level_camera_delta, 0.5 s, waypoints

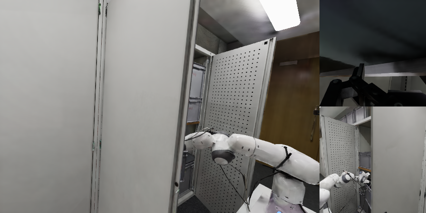R -78 514 1100, -52 67 53, -56 21 -81, 88. Camera 832, 1 9 100, 100 -9 0

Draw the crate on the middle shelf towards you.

R494496498501498501500
